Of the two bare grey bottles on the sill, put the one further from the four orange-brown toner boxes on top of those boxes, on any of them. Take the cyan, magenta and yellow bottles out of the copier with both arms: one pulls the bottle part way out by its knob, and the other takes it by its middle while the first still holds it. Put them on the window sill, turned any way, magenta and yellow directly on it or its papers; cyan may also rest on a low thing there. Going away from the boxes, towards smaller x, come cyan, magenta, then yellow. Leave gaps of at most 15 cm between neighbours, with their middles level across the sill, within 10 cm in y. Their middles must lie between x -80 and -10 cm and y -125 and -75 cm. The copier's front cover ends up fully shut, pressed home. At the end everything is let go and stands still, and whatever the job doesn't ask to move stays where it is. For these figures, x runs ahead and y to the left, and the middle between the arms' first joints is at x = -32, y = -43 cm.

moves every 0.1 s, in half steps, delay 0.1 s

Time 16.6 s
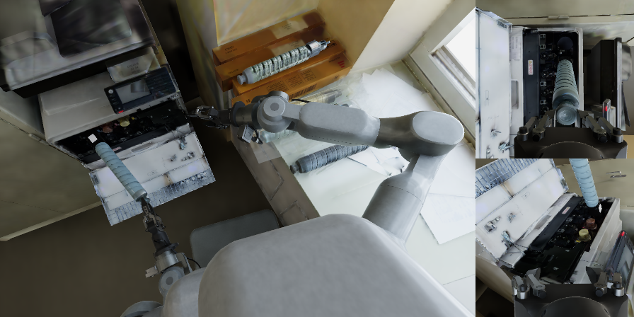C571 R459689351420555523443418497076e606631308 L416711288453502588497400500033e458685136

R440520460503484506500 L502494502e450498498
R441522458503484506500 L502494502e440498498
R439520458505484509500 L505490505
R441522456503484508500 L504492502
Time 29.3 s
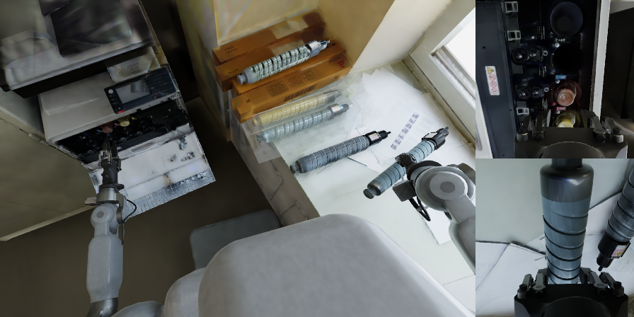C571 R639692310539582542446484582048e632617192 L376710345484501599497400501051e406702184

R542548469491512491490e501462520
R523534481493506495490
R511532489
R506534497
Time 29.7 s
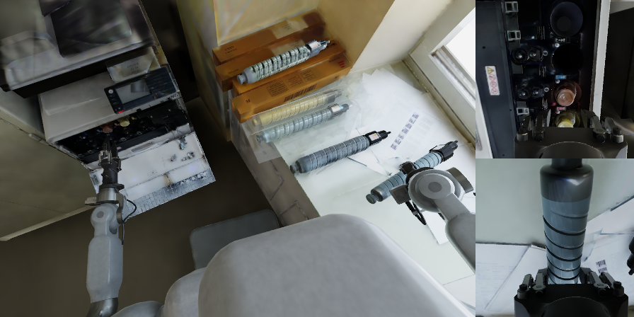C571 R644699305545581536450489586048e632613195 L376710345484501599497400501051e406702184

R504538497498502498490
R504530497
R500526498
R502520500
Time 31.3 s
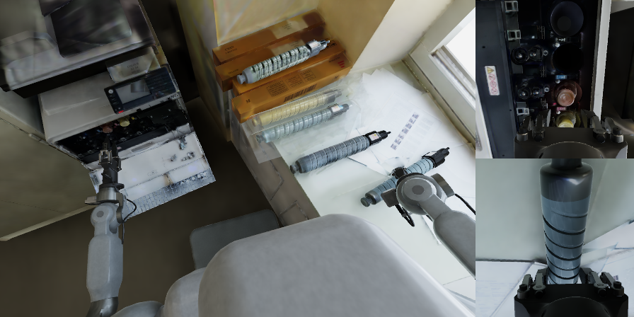C571 R646709305547581535451491587067e634612199 L376710347484501599497400501051e406703186

R498476500500500500509 L478500544
R494452501500498500500 L476500543
R490432503502498502500 L479500540
R491426507504498502500 L481502536
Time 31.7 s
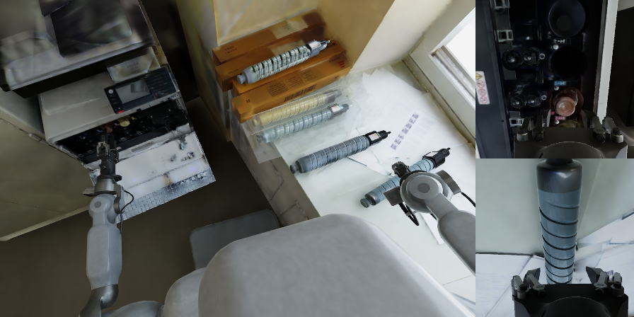C571 R644701305545582535450491586076e633613196 L372710355484501599497400501051e405704194

R474438515507492509500 L487502523
R453450522508488513500 L493502509
R447454524508486515500e489502478 L498502504
R440462525508484515500e490502483 L498500504500502502460
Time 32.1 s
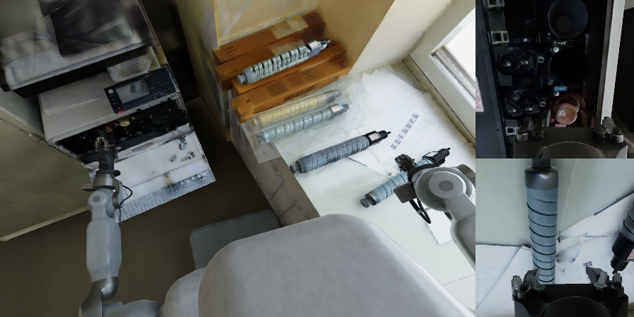C571 R635691309534584541445482582076e631614192 L371710358484501599497400501051e404704198

R440468525508484515500 L498500502500502502460
R436474524508484517500 L496498500500500500460
R434476526508482517500 L496500498500500500468
R433478524508482515500 L498500498500500500468
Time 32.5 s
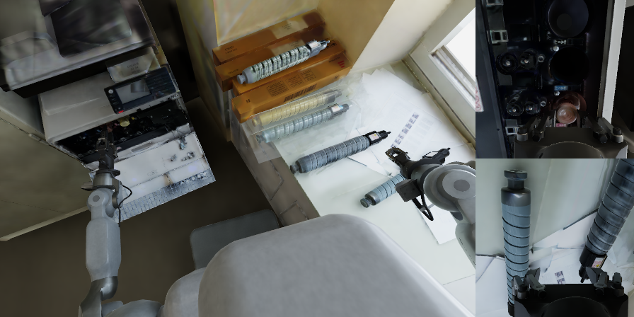C571 R625687313521585548439473575076e631616190 L371710358485501599497400501033e404704198

R435480524508482515500 L499500496500500500468
R428484525508480515500 L506500481
R426486525508482515500 L512500465
R427488523508482515500 L521500458
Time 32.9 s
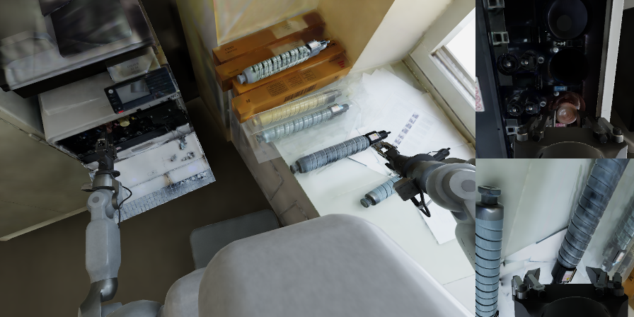C571 R610684319504584555434461564076e632620191 L372710355485501599497400501034e405704194

R423490521508480515500 L523500448e519502448
R423494519506480515500 L528500437e522500436
R423496519506480515500 L531500433
R423496519506480515500 L531500433
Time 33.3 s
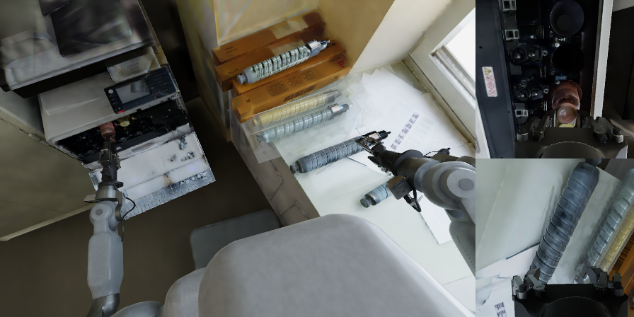C571 R596682324488580559431451553076e634623193 L377710344485501599497400501034e408703183

R422498514506480515500 L531500431
R422500514506480515500 L531500431
R422500512504482515500 L531500433
R420500512504482513500 L529500433
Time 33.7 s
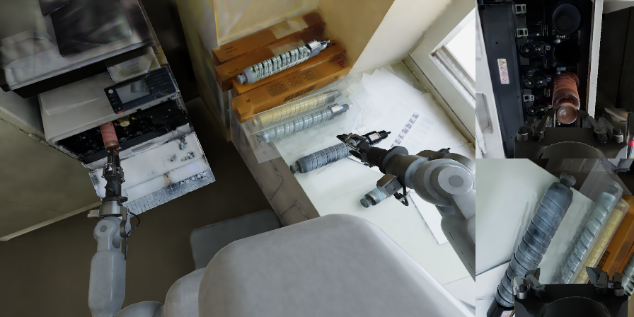C571 R583682327474576560430443543076e636626197 L383710332485502599497400501034e411700171

R420500512506480513500 L531500433e534482436
R420502510506480513500 L531498431e538480436
R420504508504482513500 L533498432
R418504508504482513500 L533498434
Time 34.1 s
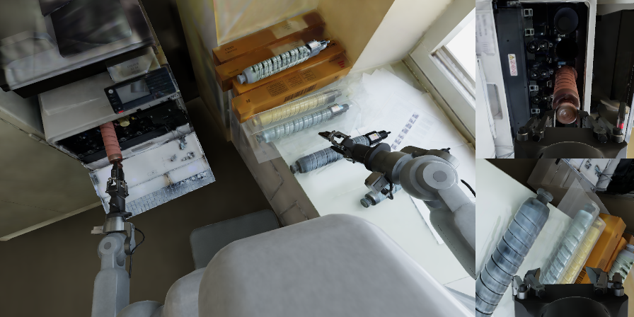C571 R566682330459570559431434530076e639628205 L389711317484502599497400501034e417695157

R419502506504482513500 L534498436
R419504504502482512500 L538496436
R419504504502482512500 L540494438
R419504502502482512500 L544494441502496500490
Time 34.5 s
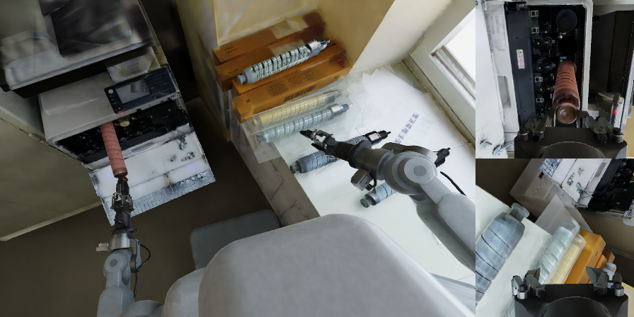C571 R551682332446564555434427520076e642630214 L396711304484502599497400502034e424688146

R421504502502484512500 L547492445502492500490
R423504502502484512500 L551492448502492500490
R422506498503484510500 L550488454502492500490
R422508496503484510500 L550488458504492500490e565480468
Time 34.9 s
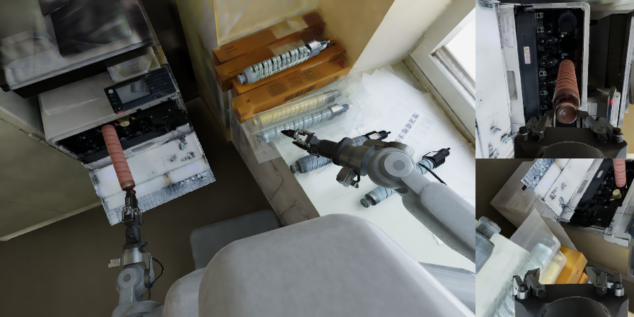C571 R536683334436557551439422511076e644631226 L405712293478503597497400502034e434682138

R420508492501482510500 L551486462504492500490e564480472
R422508492499484510500 L531486478504496500490
R422506494501486510500 L515486494
R421508490501484510500 L506486501
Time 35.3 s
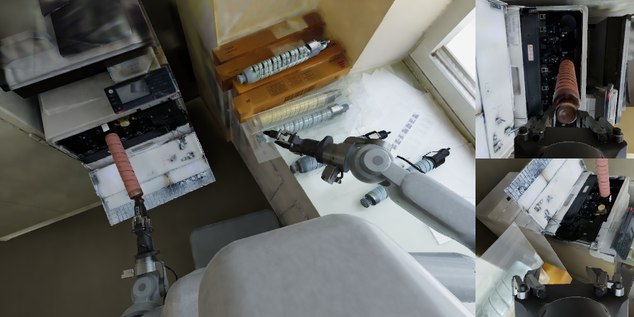C571 R521683333427551545444417504076e645632239 L411712288474503597497400502034e442679134

R421510486499484508500 L506486501
R421510488499486508500 L504486500
R421508486501486508500 L504486500
R421510484499486506500 L502488502
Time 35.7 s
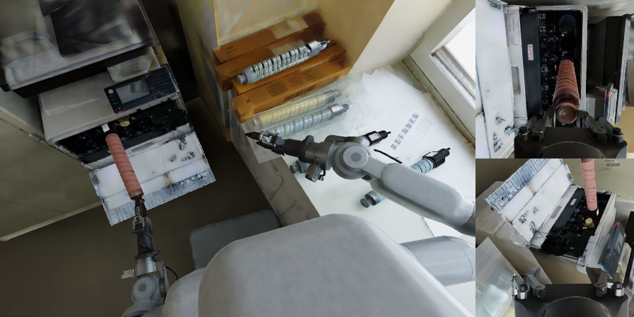C571 R506684332420546539449414498076e643634254 L411712288475503597497400502034e442679134

R421510484499486506500 L502488502
R421510484499486508500 L502490502
R421512484499486506500 L500492502
R421514484499486506500 L500496502
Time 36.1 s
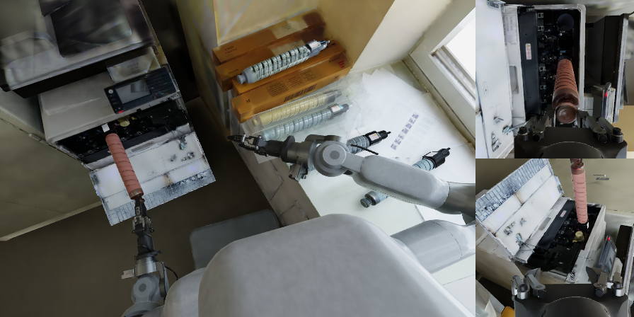C571 R491686330415542532453412494076e638637269 L412711288475501597497400501034e442679133

R422512482499488506500
R423516484497488506500
R420514482499488506500
R423516486500488504500
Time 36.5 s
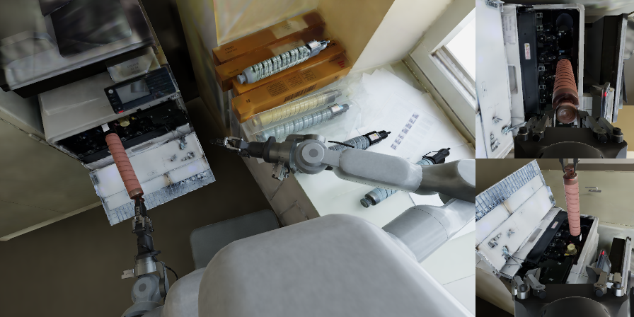C571 R477688329412538526458410490076e630641283 L412711288475501597498400501034e442679134

R422518482498488504500
R423518486500488504500e441512567
R423518484500488504500e439510565
R423518488500490502500
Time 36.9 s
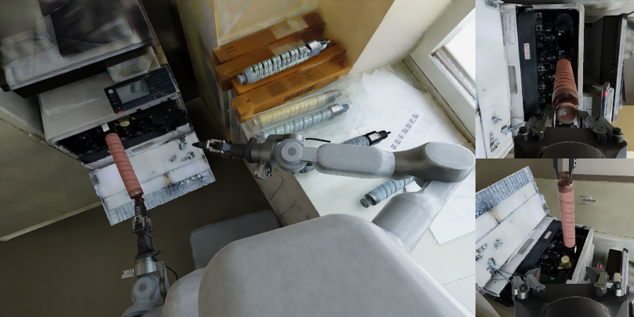C571 R462692327409536519461409488076e619645295 L412710288475501597498400501034e442679134

R423516490500490502500
R423518488500490504500
R425522489500490504500
R425526489498490502500
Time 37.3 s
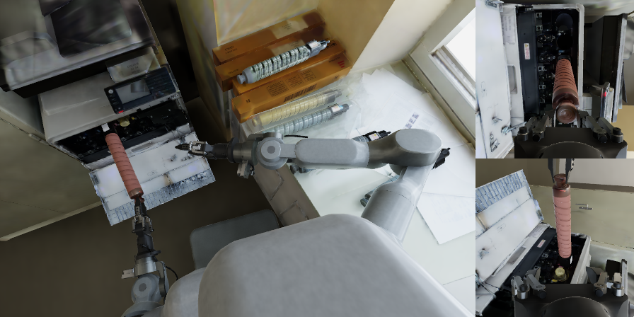C571 R449694326407534515464408486076e608647304 L412710288475501597498400501034e442679134

R425524489498490502500
R425522489500490502500
R425524491500492502500
R425524491498492502500
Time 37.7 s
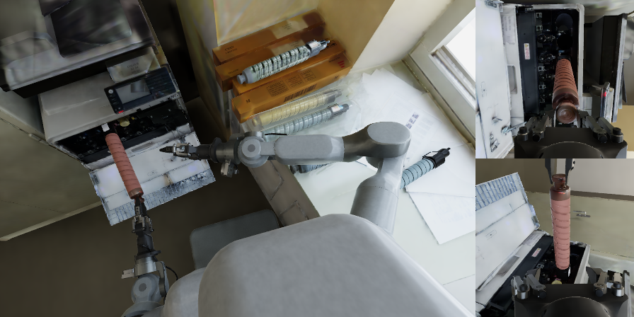C571 R433699325406532509467407484076e594652312 L412710288475501597498400500034e442679134

R425526491498492502500
R425524491500492502500
R425524491500492502500
R425526491498492500500
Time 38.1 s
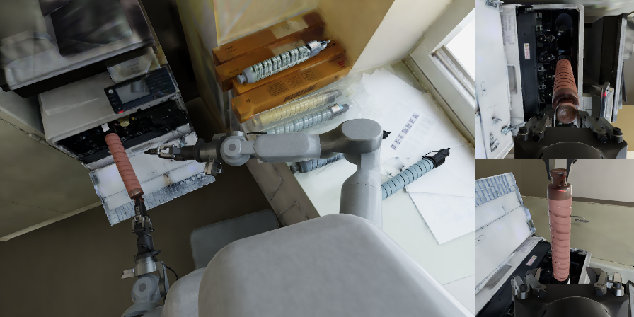C571 R419703325405531505469407483076e580657316 L412710288475501597498400500034e442679134

R426526493498494500500
R426524493500494502500
R426524493
R430526495e425508505
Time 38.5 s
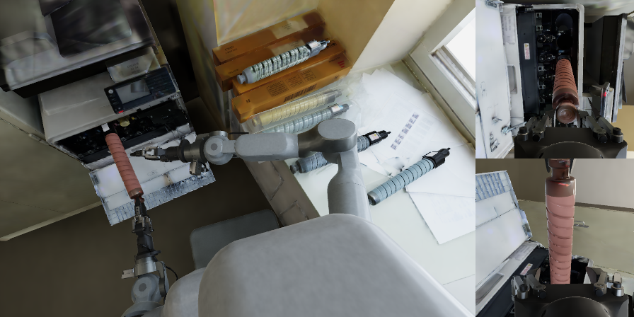C571 R407707325405530502470406482076e568660318 L412710288475501597498400500034e442679134

R438522492e433504502
R456514495
R466508498
R470510498
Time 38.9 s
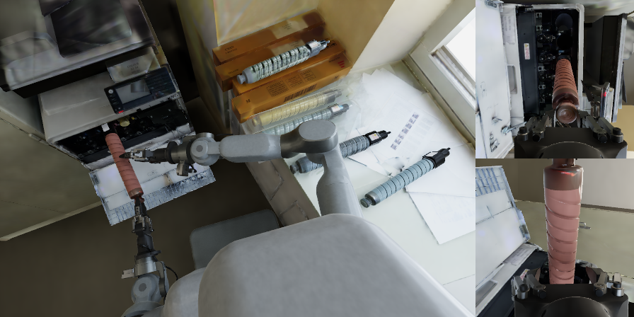C571 R396711325405530502470406482076e556661318 L412710288475501597498400500034e442679134

R472510495
R477508493
R480508496
R484506498
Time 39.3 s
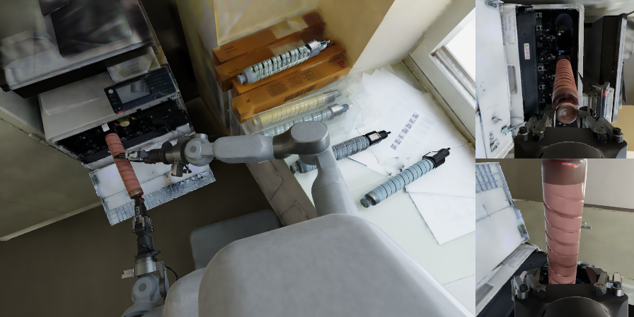C571 R391713325405530502470406482076e551662317 L412710288475501597498400500034e442679134

R484506496
R484506496
R489504495
R490504497
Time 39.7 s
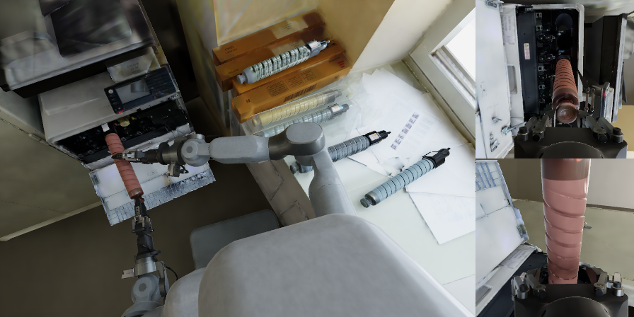C571 R389714325405530502470406482076e549663317 L412710288475501597498400500034e442679134

R494502497e497512496
R498502498e500512496
hold
hold
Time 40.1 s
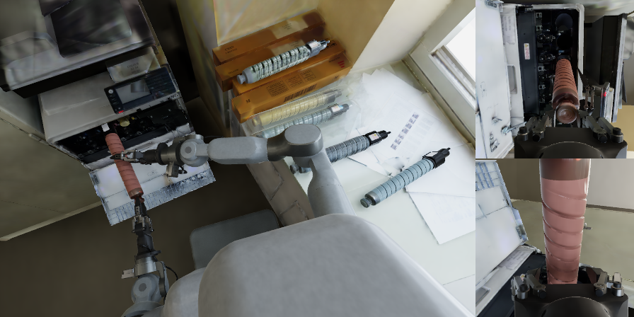C571 R388714324405530501470406482076e548664316 L412710288475501597498400500034e442679134

hold
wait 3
R500500500500500500460
R500500500500500500460
R500500500500500500460
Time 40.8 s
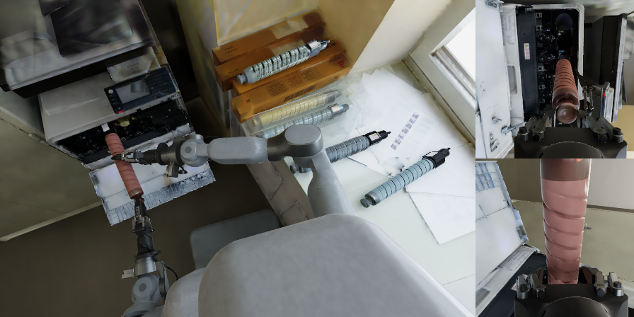C571 R388714324405530501470406482047e548665316 L412710288475501597498400500034e442679134

R500498500500498500460
R500498500500498500460
R500498500500500500460
R500498496 L502500496
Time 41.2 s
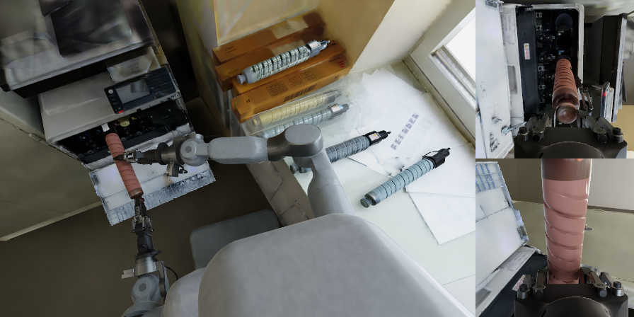C571 R388714324405531501470406482047e548664316 L412710288475501597498400500034e442679133

R503498492 L503500492
R505498489 L505500489
R505498489 L507500489
R505498489 L507500489500498500519
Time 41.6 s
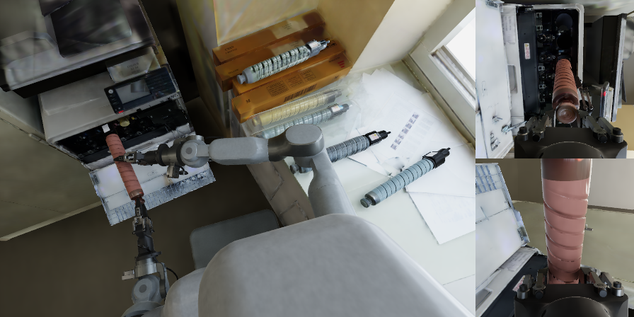C571 R389714323405531501470406482047e549665316 L413710287475501597498400500034e443678133

R505498489 L505500489500498500519
R505498489 L498500482500500500517
R505496489 L493508473496500498505
R511494477 L475510457
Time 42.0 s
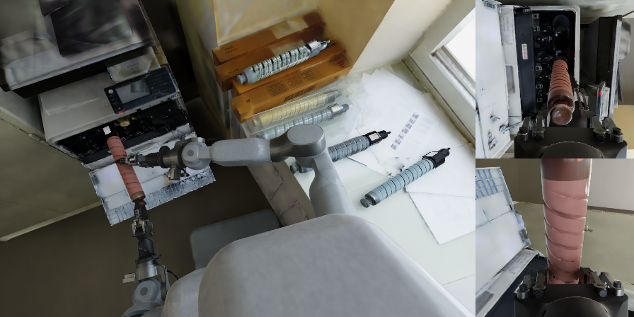C571 R390715321405531501469407482047e551665316 L412709284474500597498400499051e444675131

R519494464 L465508443
R519494458e525512497 L461512441
R528490451e533512496 L457516470
R537484444 L452514500496502501500
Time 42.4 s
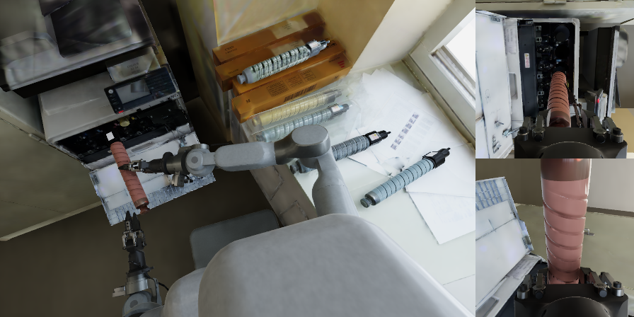C571 R395716314405532501468407482047e556666316 L405709275474500597497400500051e442669128

R540480440 L452510512
R550476456500500502490 L453508520
R562470475500502502490 L454510527
R566464488502504502490 L456508529498502500500
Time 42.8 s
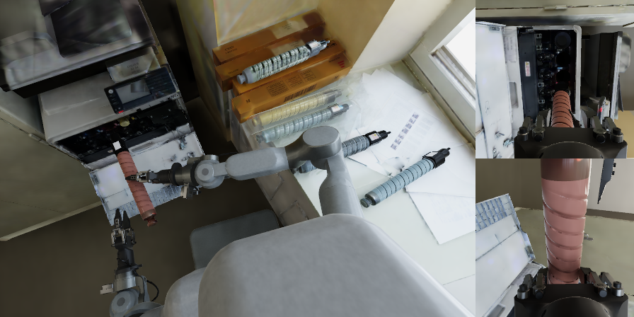C571 R405714305405532502468407483047e565666316 L396709280475500597498400500051e437672131

R567462498502506500490 L462510533
R568458503 L465510538
R566458506502504502490 L469508540498502500500
R567460512502506500490 L476510545
